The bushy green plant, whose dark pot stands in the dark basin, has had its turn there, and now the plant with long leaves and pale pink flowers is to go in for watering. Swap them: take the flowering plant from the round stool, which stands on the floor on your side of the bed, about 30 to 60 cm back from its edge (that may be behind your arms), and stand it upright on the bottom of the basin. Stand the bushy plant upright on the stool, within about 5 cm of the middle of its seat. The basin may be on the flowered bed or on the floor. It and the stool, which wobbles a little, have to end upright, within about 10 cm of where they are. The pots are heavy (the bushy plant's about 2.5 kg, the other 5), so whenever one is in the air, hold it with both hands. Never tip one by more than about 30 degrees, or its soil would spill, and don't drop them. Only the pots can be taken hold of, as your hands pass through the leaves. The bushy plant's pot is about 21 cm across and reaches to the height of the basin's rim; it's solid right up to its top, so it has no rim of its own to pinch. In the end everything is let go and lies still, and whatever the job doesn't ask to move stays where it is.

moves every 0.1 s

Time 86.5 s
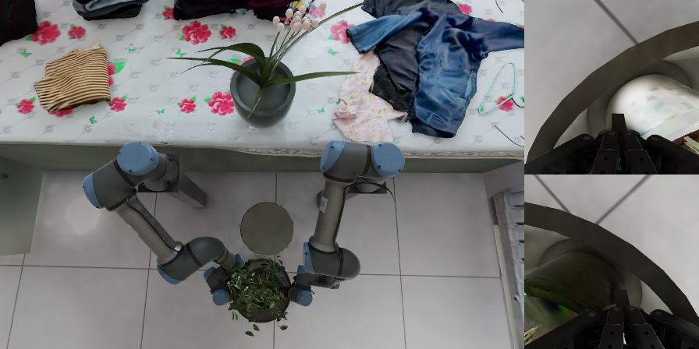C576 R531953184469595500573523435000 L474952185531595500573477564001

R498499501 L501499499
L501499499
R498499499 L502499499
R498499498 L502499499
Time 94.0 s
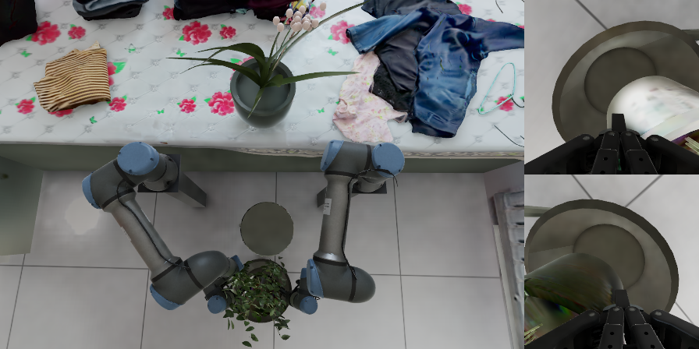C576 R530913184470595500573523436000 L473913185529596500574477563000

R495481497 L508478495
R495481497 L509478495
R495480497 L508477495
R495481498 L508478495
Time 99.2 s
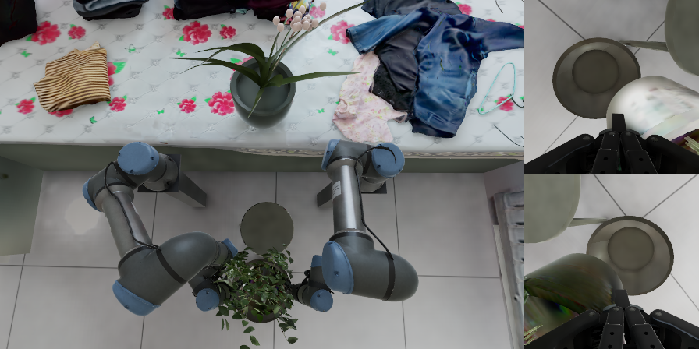C576 R531846202470595500573523436000 L474846203529596500574477563000

R497488511 L509486510
R497489512 L509486510
R498488514 L509486512
R497489512 L509487510
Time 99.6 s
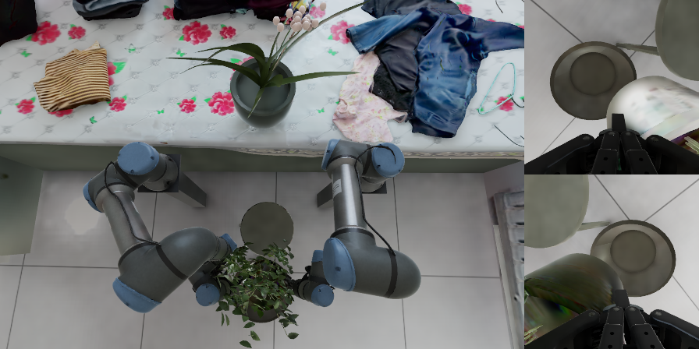C576 R532843207470595500573523436000 L475843208529596500574477563000

R497490512 L508488511
R497492513 L508489511
R497492514 L509489513
R497492513 L509490511
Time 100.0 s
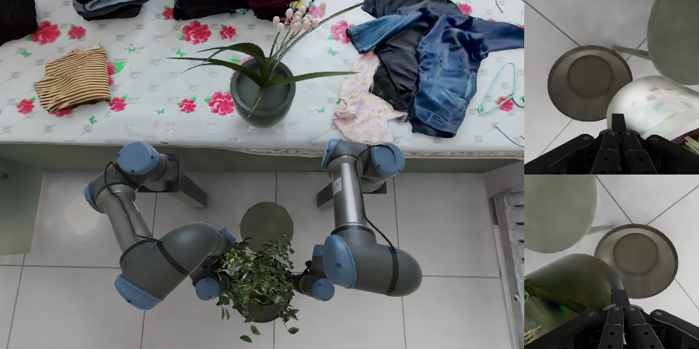C576 R532841212470595500573523436000 L475841213529596500574477563000

R497492513 L509490512
R498493514 L509490512
R498493515 L509491514
R498494513 L509491511
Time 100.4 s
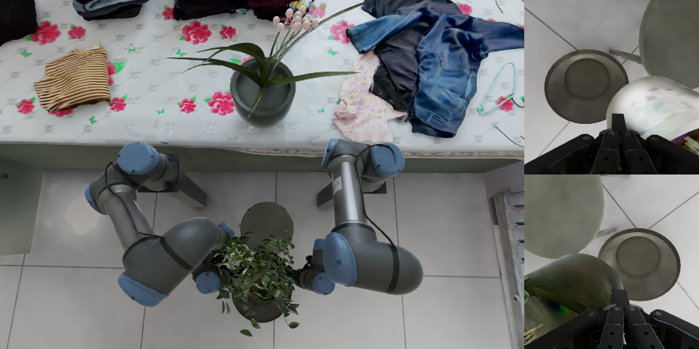C576 R532839218470595500573523436000 L475839218529596500574477563000

R497494513 L508492512
R498495514 L509492512
R498495516 L509493514
R498495514 L509493512
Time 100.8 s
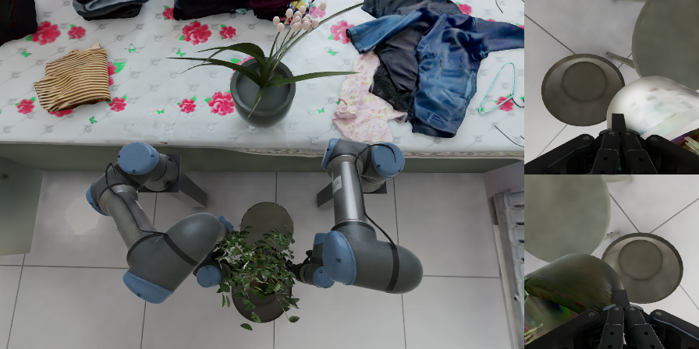C576 R533838223470595500573523436000 L476838224529596500574477563000

R498496514 L508494512
R498497514 L508494513
R498497516 L508495514
R498498515 L508496514
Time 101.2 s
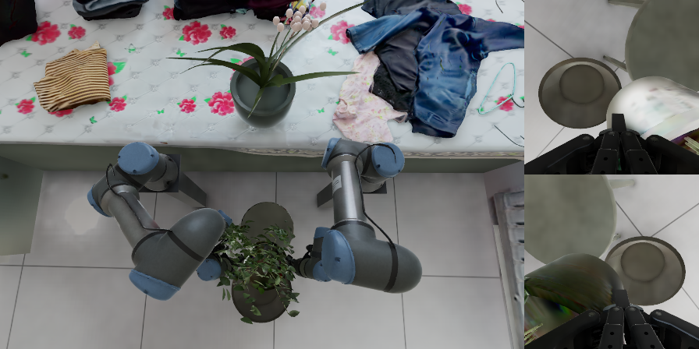C576 R533838228470595500573523435000 L476838229529596500574478563000

R498498516 L508496513
R498499516 L508496514
R499498517 L508496515
R499498515 L508496514
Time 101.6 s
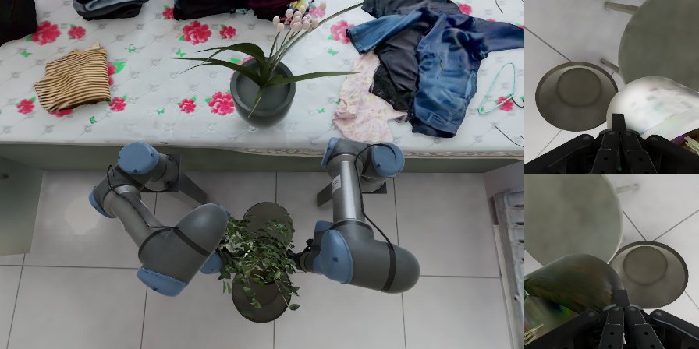C576 R533838234470595500573523435000 L476838235529596500574478563000

R499498515 L508496514
R498499516 L508496514
R499499517 L508496515
R498498515 L508496513
